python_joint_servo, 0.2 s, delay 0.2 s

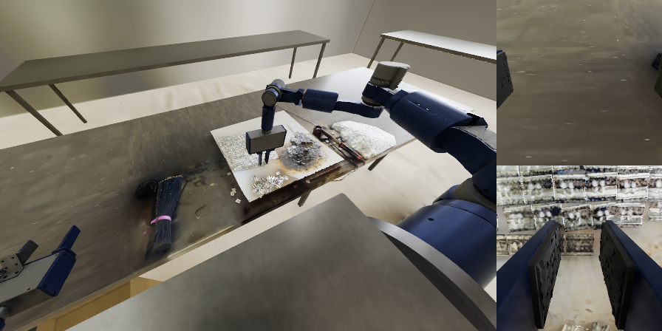R joints -8 63 4 -69 83 88 47, 528 -300 44, 0 0 -100, -11 -99 0, 23. L joints -71 -12 166 -153 76 83 -104, 450 398 135, 93 0 -36, -1 -100 -1, 86. Torso joints 557. Base. Head -25 50. Camera 114 -28 594, 58 -28 -76, -42 -91 0
right.servo_j([-0.136, 1.091, 0.068, -1.196, 1.450, 1.531, 0.826])
right.gripper.move(0.023)
left.servo_j([-1.233, -0.211, 2.890, -2.664, 1.322, 1.449, -1.808])
left.gripper.move(0.086)
torso.move(0.557)
base.move(0.000, 0.000, 0.000)
head.move(-0.436, 0.871)

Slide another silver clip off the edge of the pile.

right.servo_j([-0.120, 1.091, 0.075, -1.196, 1.455, 1.551, 0.769])
right.gripper.move(0.063)
